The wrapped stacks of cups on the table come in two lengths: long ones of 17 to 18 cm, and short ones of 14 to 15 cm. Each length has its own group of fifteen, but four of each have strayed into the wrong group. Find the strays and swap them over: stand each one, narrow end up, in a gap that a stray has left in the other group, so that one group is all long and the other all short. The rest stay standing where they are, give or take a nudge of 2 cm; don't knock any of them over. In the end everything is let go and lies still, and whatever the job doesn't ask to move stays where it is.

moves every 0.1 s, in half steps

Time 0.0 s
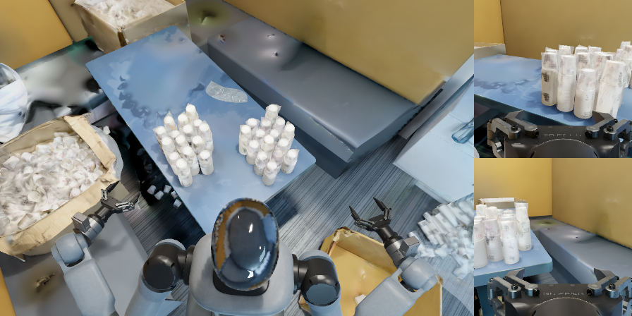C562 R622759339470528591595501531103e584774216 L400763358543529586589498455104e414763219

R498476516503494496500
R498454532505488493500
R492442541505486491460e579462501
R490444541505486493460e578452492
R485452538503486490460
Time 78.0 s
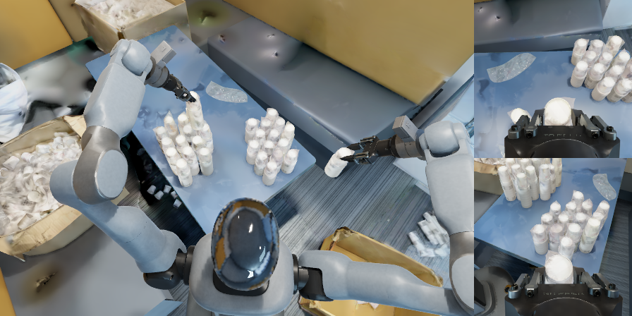C562 R593712362447579530549501587039e618647251 L463702416539587531561501421039e428630303

L427494500500486500490e498494482
L429494500500486500490e506492485
L429502500500486500490
L429506500500486500490
L437526502500488500490
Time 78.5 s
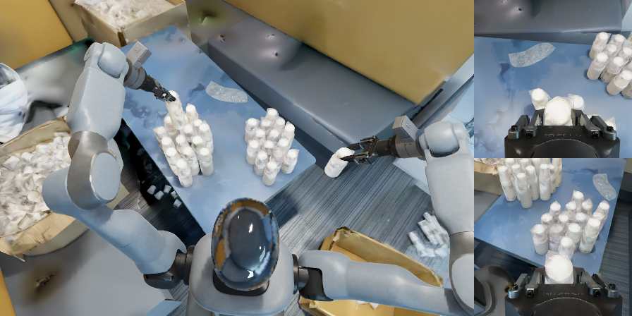C562 R593712362447579530549501587039e618647251 L445702416535587536570501429039e426629300

L448542499500490500490e502498500
L470562496498494498490e509498505
L486572496
L499580496
L501580494
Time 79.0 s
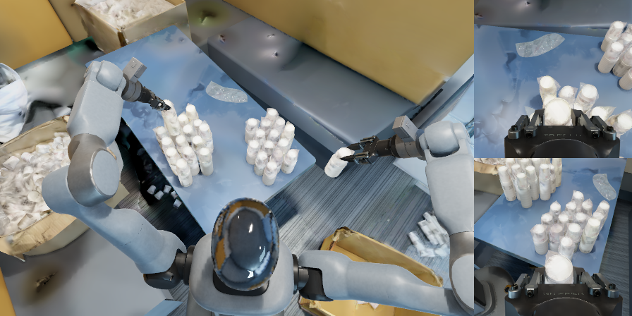C562 R593712362447579530549501587039e618647251 L439716417533586538573502431039e424630301

L503580494
L503580494
L503580494
L503580494
L503580494
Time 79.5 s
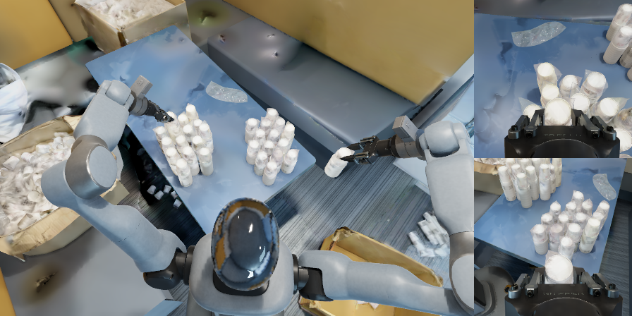C562 R593712362447579530549501587039e618647251 L439735417533586538573502431039e421633306

L503574492
L505548493
L505540495
L502538498
L503542494
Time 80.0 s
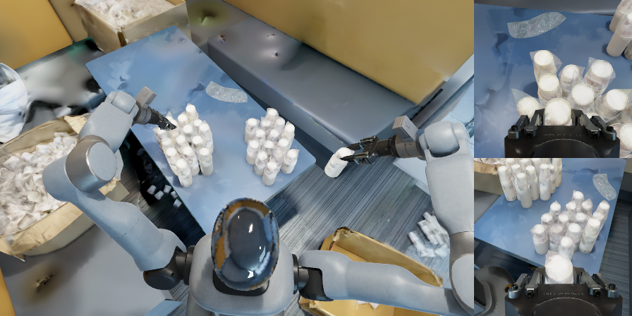C562 R593712362447579530549501587039e618647251 L439746416534587537573501431039e419636310

L503534496e481514509
L502524498e481512505
L503520496
L503518496
L503518496
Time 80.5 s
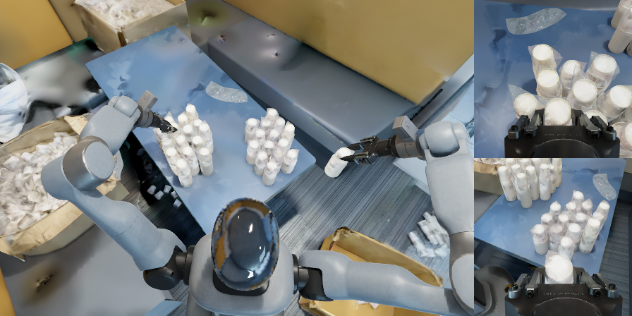C562 R593712362447579530549501587039e618647251 L439751416534587537573501431039e416638311

L500518498
L500518498
L501518496
L503514496
L503510496
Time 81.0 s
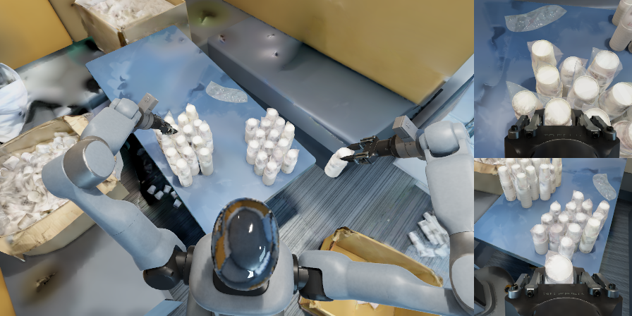C562 R593712362447579530549501587039e618647251 L439753416534587537573501431039e416639312

L502506498
L502506498500500500514
L502506498500500500508
L503504496498500500506
hold
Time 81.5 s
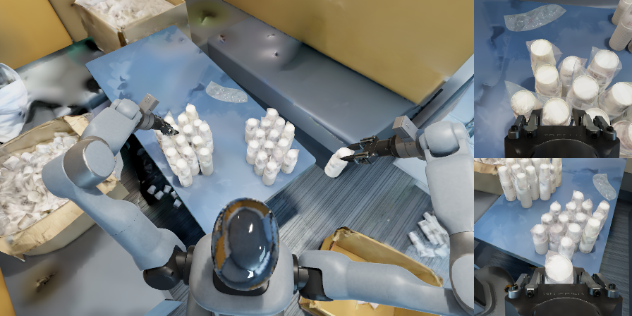C562 R593712362447579530549501587039e618647251 L439754416534587537573501431047e416638312

hold
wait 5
L495474495
L491450491
L498440500501512506500
L509450507496526512500
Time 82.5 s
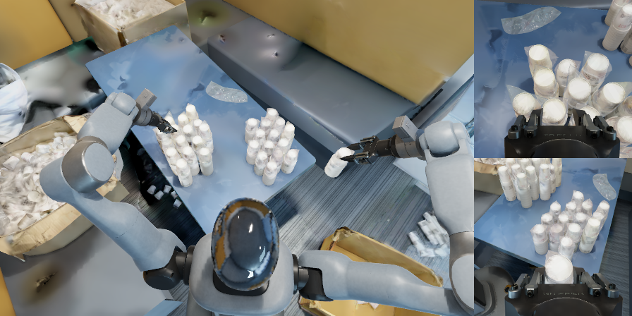C562 R593712362447579530549501587039e618647251 L439746414534588533568501427047e418637311

L524466519494532513500
L532480531496530514500e526512546
L538492531496532514500e527518550
L540494532494532511500
L540496534494532513500
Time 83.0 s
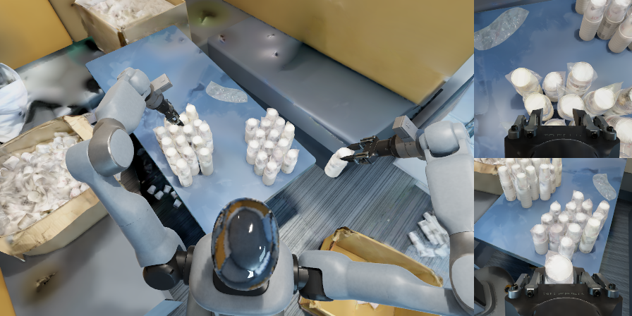C562 R593712362447579530549501587039e618647251 L448743420531593517544502410047e426640322

L538496533496530514500
L523496523499518508500
L517498521499516506500e508518527
L520500517497518508500e508522531
L528498520497518508500
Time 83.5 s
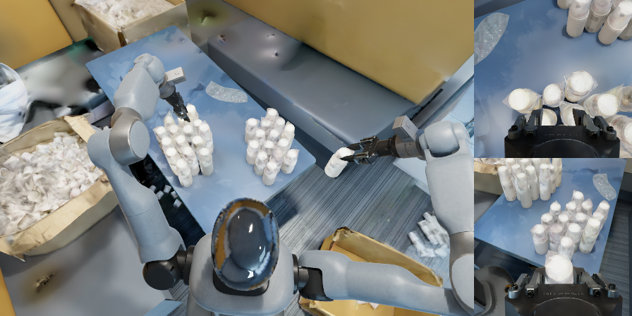C562 R593712362447579530549501587039e618647251 L455743424526596509526502404047e432645331

L516496514499512506500
L513498512499510504500
L509500509497510504500e498516516
L511500510499510504500e498516516
L511498510500508502500
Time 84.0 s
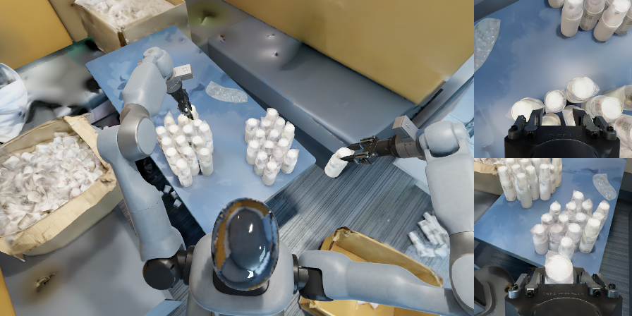C562 R593712362447579530549501587039e618647251 L458743427523597505517501402047e435648336

L509498507497508504500
L511500508499508504500
L509498509499508504500e498512512
L503498505e493510507
L503500505
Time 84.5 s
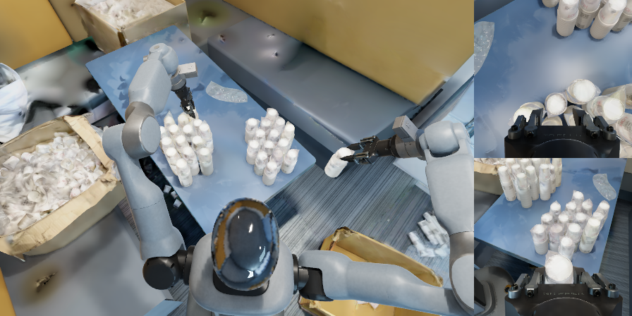C562 R593712362447579530549501587039e618647251 L460742428521598503512500401047e436651339

hold
hold
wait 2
L500522500
L502544500
L505560497
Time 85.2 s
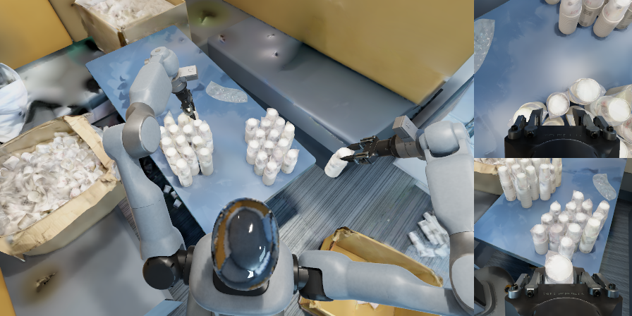C562 R593712362447579530549501587039e618647251 L460748429521598504512501401047e435652340

L507558495e480518511
L506534497e479514505
L506528497
L506528501
L504534499
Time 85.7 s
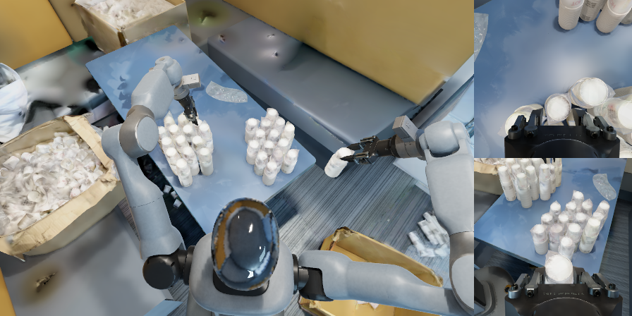C562 R593712362447579530549501587039e618647251 L461757429521598503512501401047e433656342

L502526498
L504518499
L504516499e486508502
L504516499e486508502
L502514498
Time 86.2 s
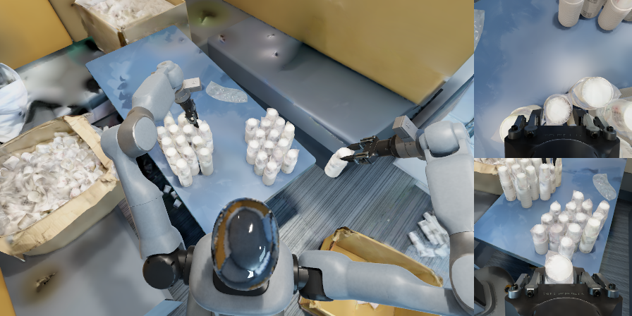C562 R593712362447579530549501587039e618647251 L462761429521598503512500401047e431658343

L502512498
L502514500
L502510500
L500506498500500498478
L500500500500500498478
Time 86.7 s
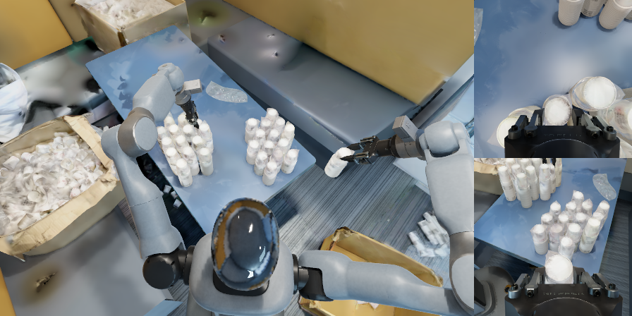C562 R593712362447579530549501587039e618647251 L462763429521598503512500401041e431658344

L500500500500500500484
L502500500500500500485
L502500500500500500485
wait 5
L500466500
L500430500
L499394506
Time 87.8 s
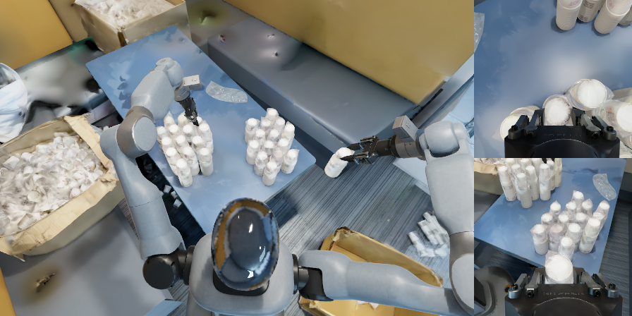C562 R593712362447579530549501587039e618647251 L463755428522598502512499401040e431656341

L499384506
L496382497512500500490
L495382489518500500490e465446435
L497388479518500498490e459450430
L503396478517500496490
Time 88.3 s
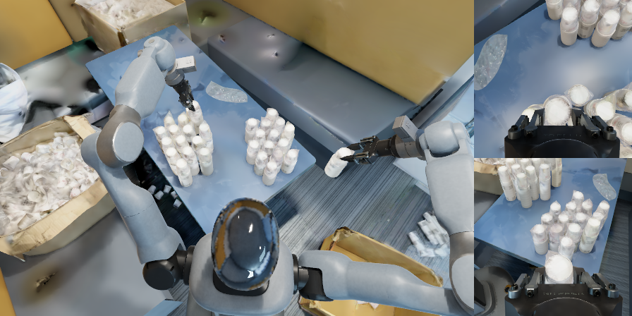C562 R593712362447579530549501587039e618647251 L462726426522597513513510401040e427645330

L502440486510500499490
L501480494
L499504496
hold
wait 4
L500472498
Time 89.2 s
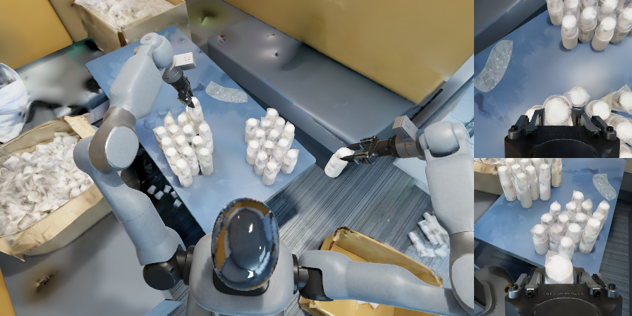C562 R593712362447579530549501587039e618647251 L462721424522596515512513402040e427642325

L503444494502500498490
L527438496504502499490
L548450490
L567478483500506500490
L567490483
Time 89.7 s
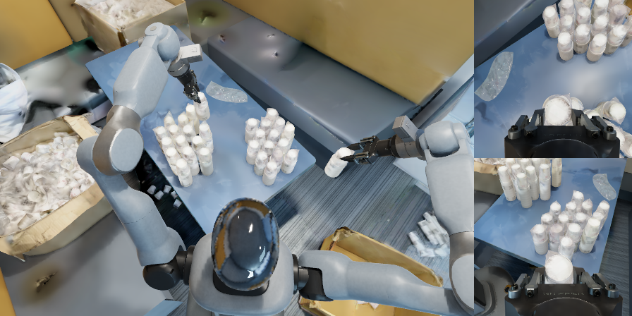C562 R593712362447579530549501587039e618647251 L471711422523596516511514402040e431639323

L569504479500504498490
L571508479500506498490
L570510477
L572512478498504500490
L570510477498506498490e511500506
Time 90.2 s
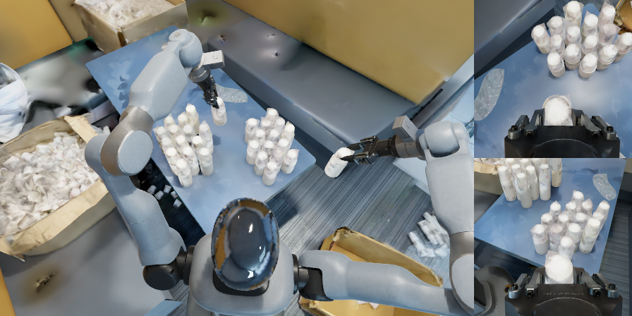C562 R593712362447579530549501587039e618647251 L488713417525596515508513401040e436637323

L569510479e509502505
L567516479500504498490
L569518479
L568524477498506500490
L565530479498506500490
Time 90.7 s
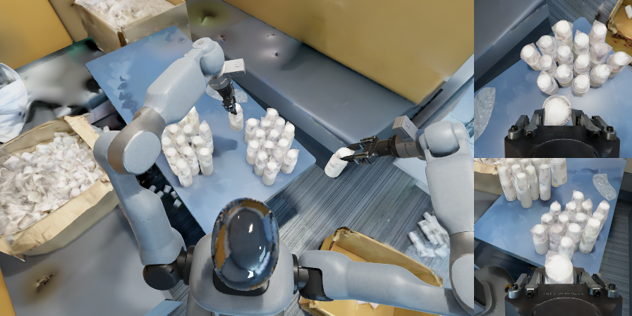C562 R593712362447579530549501587039e618647251 L505717412527595514505513401040e440637324

L553544483
L545552484498504500490
L526562489
L517568496496502501490
L510572501492500503490
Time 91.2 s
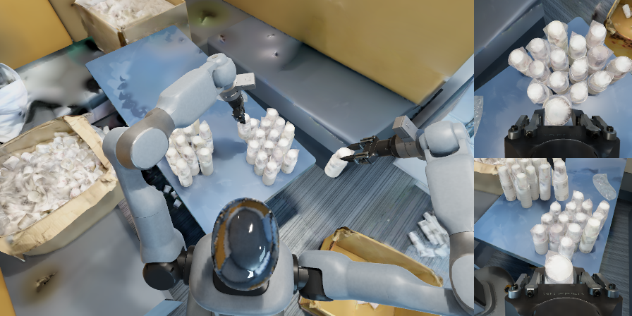C562 R593712362447579530549501587039e618647251 L512731411526596512503511401040e443640329

L509572507489500505490
L508570513487500504490
L508568515487502504490e521548553
L506570515489502505490e514548548
L509564509492500503490
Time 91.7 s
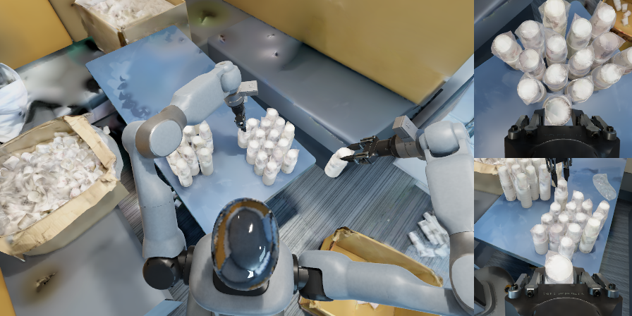C562 R593712362447579530549501587039e618647251 L514749413522597502502501400040e448650340

L507540505
L504532503
L501532504
L503536496
L503530496
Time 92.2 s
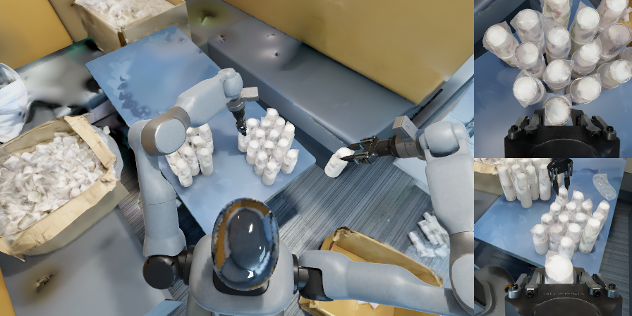C562 R593712362447579530549501587039e618647251 L514757414521598501503501400040e449654344

L502518498e489514509
L502516498e489512509
L502514498
L503514496
L502512498
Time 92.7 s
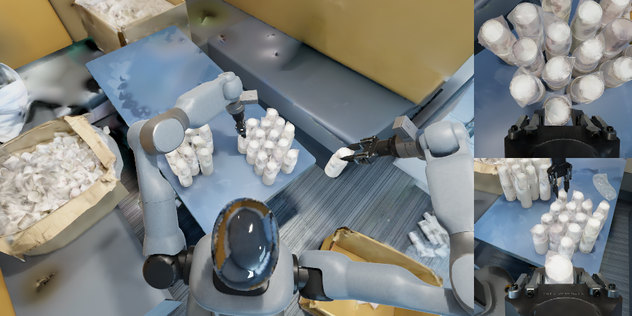C562 R593712362447579530549501587039e618647251 L514761414521598501503500400040e447656345

L504514499
L504514499
L504510499
L502504498
hold
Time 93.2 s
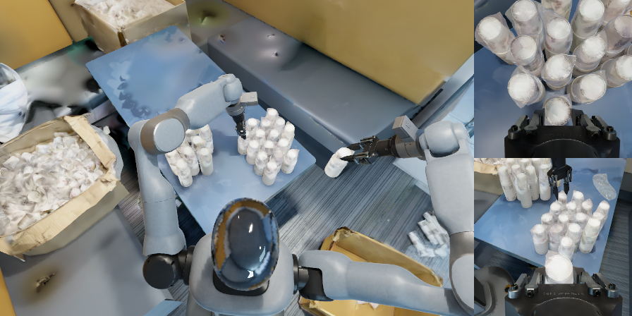C562 R593712362447579530549501587039e618647251 L514763414521598501503500400040e447657346

L504500499500500498514
L504500499500500498507
L502500498500500500505
hold
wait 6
L498472500
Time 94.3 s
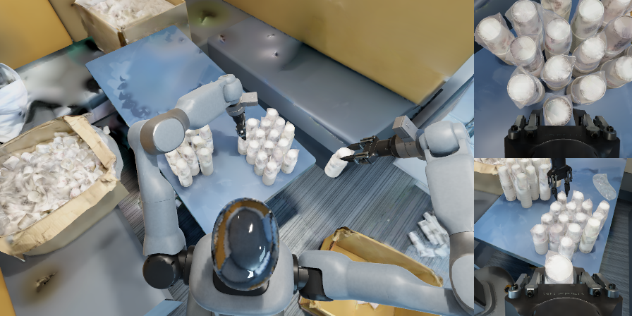C562 R593712362447579530549501587039e618647251 L514762413522598501503500400047e447656345

L494444499
L493428505
L491430507
L511440506501498490500
L533448507503496480500e471496494
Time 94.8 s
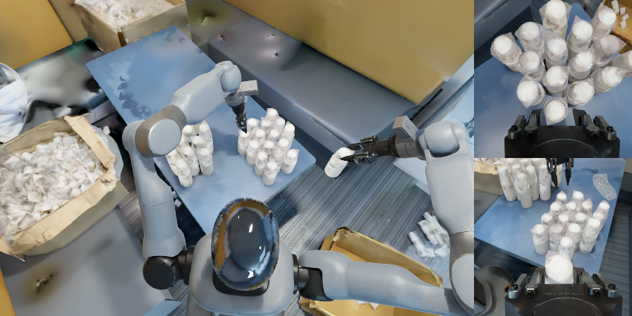C562 R593712362447579530549501587039e618647251 L516747414526596501503501400047e446652342

L552470505501496476500
L562488502501496476500
L569502499501496478500
L567502499501496478500
L567502497501496478500
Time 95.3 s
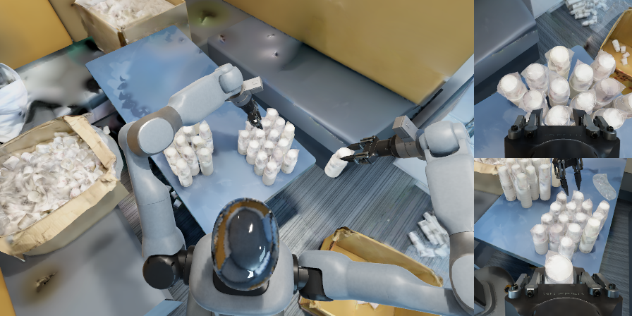C562 R593712362447579530549501587039e618647251 L532743415546589505508502400047e442655344

L565504499501496478500
L567504499499498478500
L565504499499498478500
L538504501500498486500
L530502500500498488500
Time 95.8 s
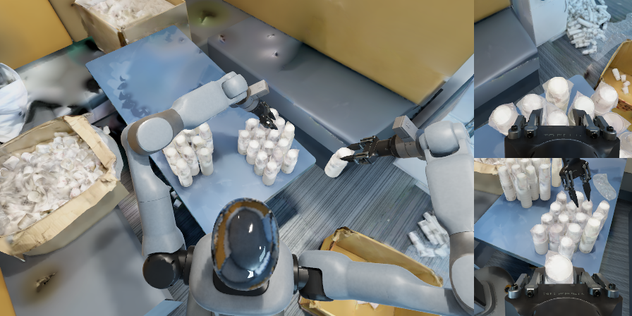C562 R593712362447579530549501587039e618647251 L547743415560580507511501401047e440660348

L536500501502496486500
L534504499500498488500
L527504496499500492500
L520502503501498492500
L520500501501500492500
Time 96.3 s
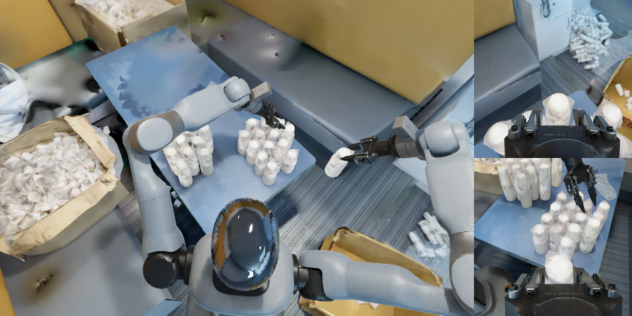C562 R593712362447579530549501587039e618647251 L554743415566574509513501401047e440663349

L516504498
L512502502499498496500
L514498502
L512502500501500496500
L512502500501500494500
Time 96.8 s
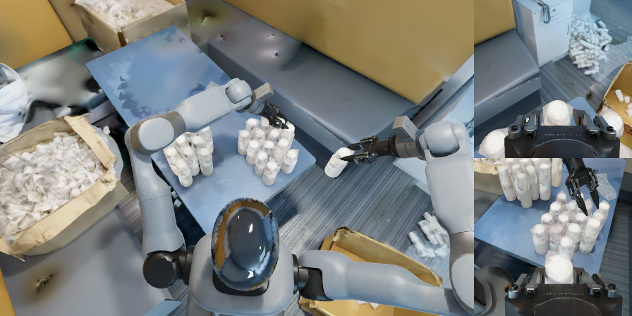C562 R593712362447579530549501587039e618647251 L558743415569572510513501401047e441665350

L510502499
hold
hold
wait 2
L508520501
L514536502
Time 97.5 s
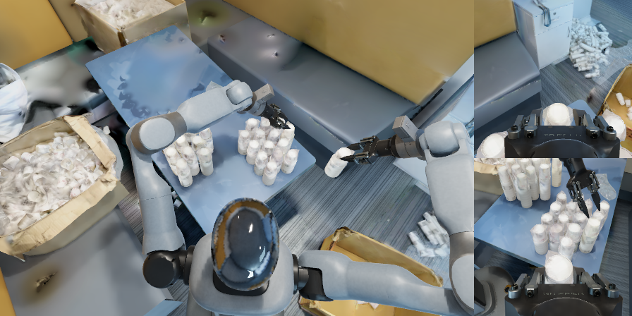C562 R593712362447579530549501587039e618647251 L560745416570571510513501401047e441666351

L514540500
L508528503
L505520505e496524512
L506520503e494524511
L506516501
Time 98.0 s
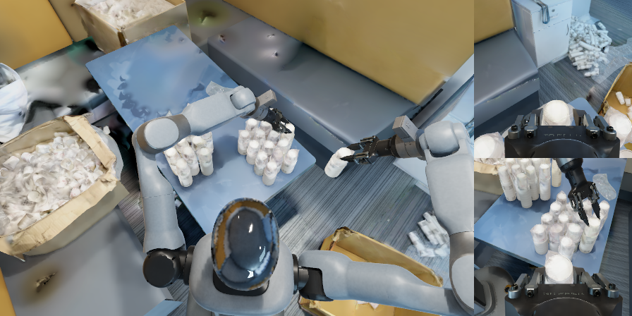C562 R593712362447579530549501587039e618647251 L563752416570571509513500401047e443671354

L501512504
L504512503
L504514501
L504514501
L502510502
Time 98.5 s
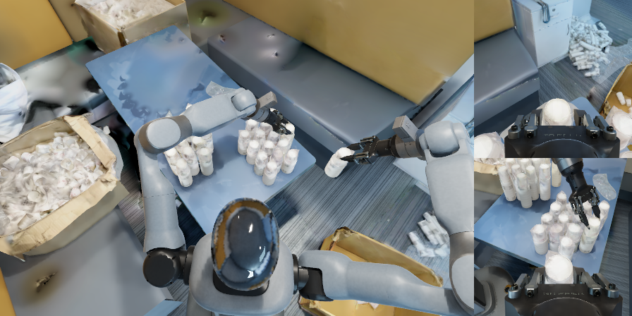C562 R593712362447579530549501587039e618647251 L564754416570571510513500401047e443673355

L500506502500500500478e493514505
L500504502500500500478e493512505
L498502502500498500484
L498500502500500500485
L496500499500500500485
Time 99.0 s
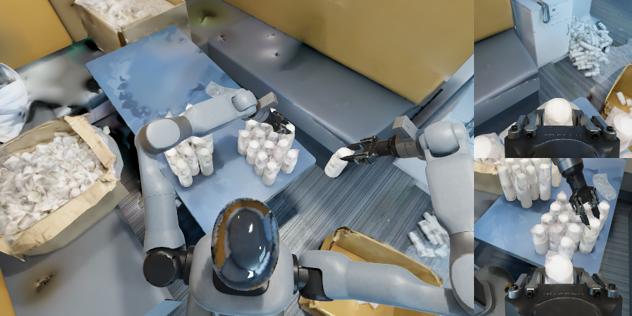C562 R593712362447579530549501587039e618647251 L564755416570571510513500401040e443675356

L496500501500500500485
hold
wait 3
L500474500
L500446500
L501414504
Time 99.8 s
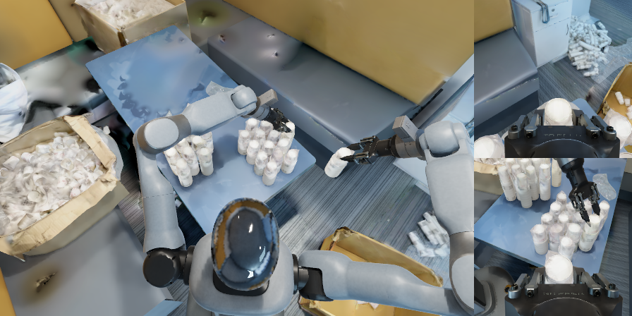C562 R593712362447579530549501587039e618647251 L563749416570571509513500401040e442672354

L503402505
L503400505
L504400503
L504406501
L504408501
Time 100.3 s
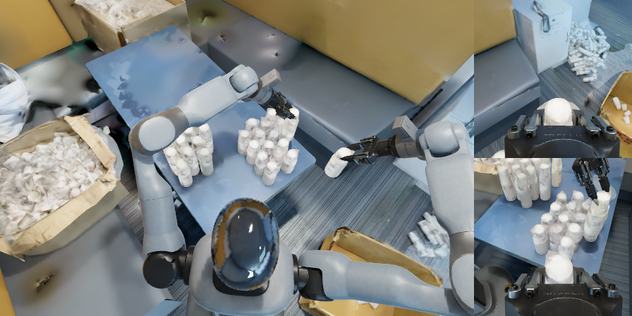C562 R593712362447579530549501587039e618647251 L563726416570571509513500401040e443663350

L504446501
L506478501
L505502497
L505502497
L503500496
L503502496
L502500498
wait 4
R485504524500504500490 L492474501
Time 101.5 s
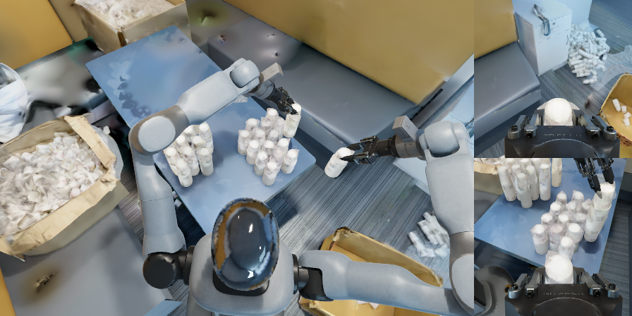C562 R593712363447579530550501587039e618647252 L563721416570571509513500401040e443660348

R471508551500506500490 L484446502
R462510557498506498490 L462440511502496498490
R464510560498506500490 L443452516502492498490
R463510562500506500490e501496551 L432474513500492500490e464468469
R467512562500506500490e501498551 L432484507500494502490e468466465
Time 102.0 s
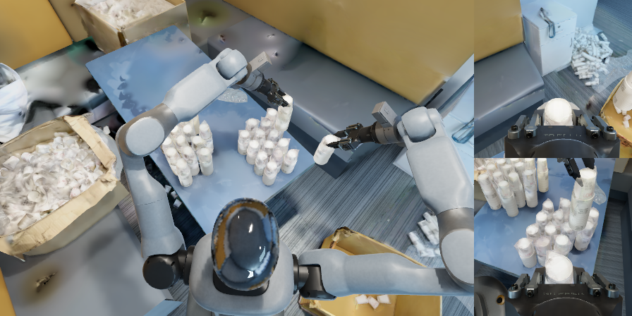C562 R584714378449580533555501583039e617644264 L552711418570570512518499402040e437655343

R464508560500506500490 L430490509502494502490
R466510560500506500490 L428490510502492500490
R463510562500506500490 L428494506500494500490
R465512562498506500490 L430494507500494500490e468478467
R465510562500506498490 L430494509500494500490e475474464
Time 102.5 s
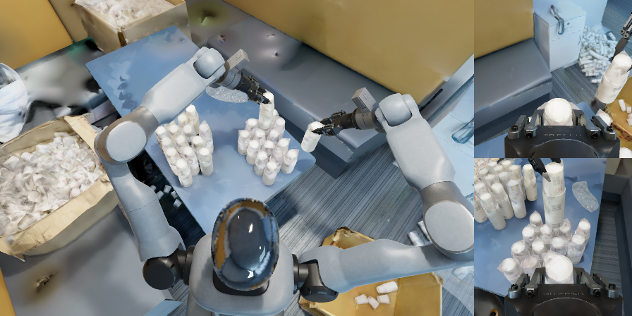C562 R574716394451579536560501580039e613642278 L534709420569571516523499403040e427651336

R467510562500506498490 L428490508502494500490
R466510560500506500490 L428490510502492500490
R465510564500506500490 L428494508502494500490
R465516562500506500490 L430494507500494500490e478484471
R465518562500506500490 L428494508500494500490e482482469
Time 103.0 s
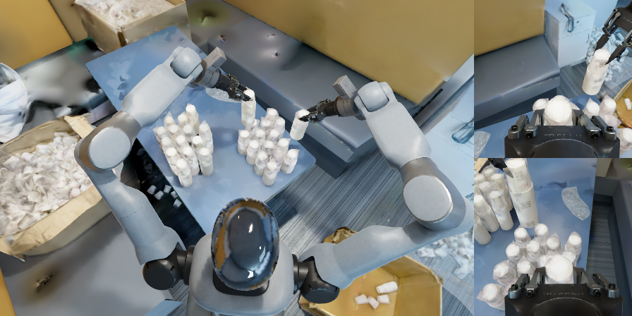C562 R565719409453579539564500577039e607641291 L516708423568570520529500404040e419649330

R470530554498506500490 L430490509502494500490
R473538549 L428490510500492500490
R484554528500504500490 L428492510500492500490
R494562511e497510524 L430492509502494500490
R496564497e502512518 L430492509502494500490e483490475
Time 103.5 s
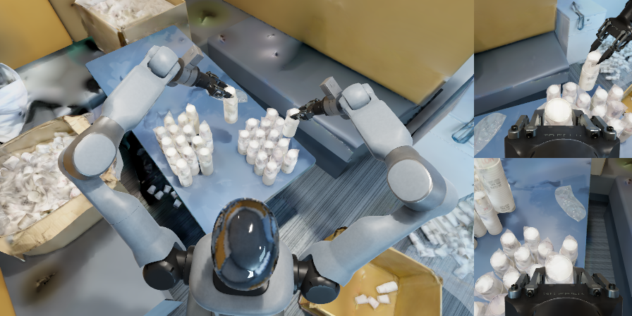C562 R561731418454579541567500575039e604643301 L498706425567570525535500406040e412648324

R500564498 L430492509500494500490e489490476
R498556498 L430490511500492500490
R501552496 L428490512502492500490
R501548496 L426490512502494500490
R500546498 L428490510500494500490
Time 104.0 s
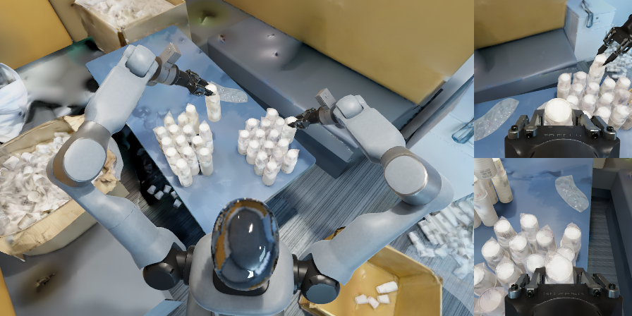C562 R560744418454579540567500575039e606646305 L481705427565571528540500408040e408648320

R500540498 L428494512500492500490
R502538498 L428498512502492500490
R502534498e517520508 L434514509502494500490e484504486
R502532498e517520508 L438524508502494498490e485506490
R498526498 L463546505
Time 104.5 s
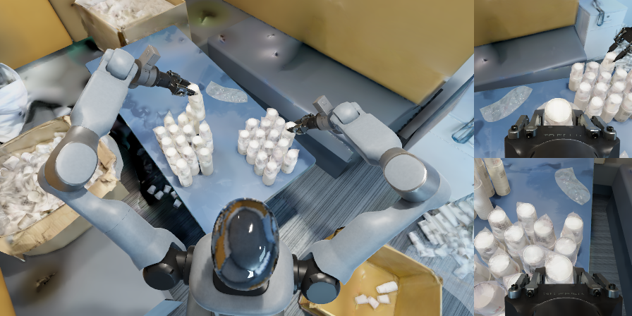C562 R561752418455579540567501574039e608650308 L465708430563570532545501411040e403650317

R498524498 L484560502
R498522498 L499572496
R500522500 L499576496
R500520500 L499576496
R500518500 L501574496
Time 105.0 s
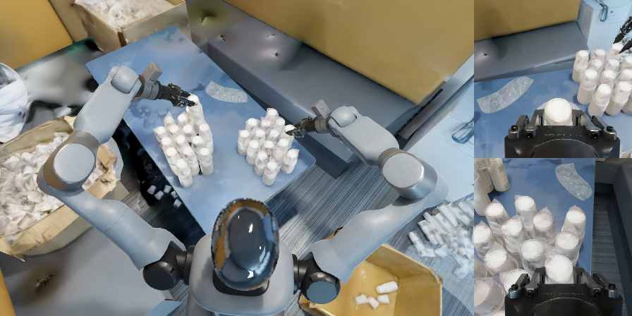C562 R561757418454579540567501575039e609652310 L464726430563570533546501411040e399655319

R500516500 L501574496
R500516498 L501574496e480534513
R500514498 L499574496e478536513
R500512500 L503566496
R500508500 L503544496
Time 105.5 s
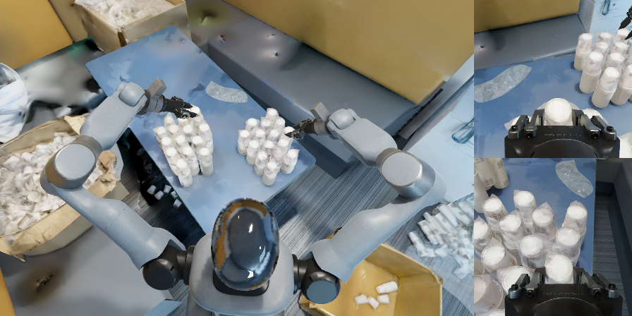C562 R561761417454580540567501575039e609653311 L464743430563570532546500411040e396662322

R500506500 L503534496
R500504500 L500534500
R500506500 L500536498
R500506500 L498530498
L498518498
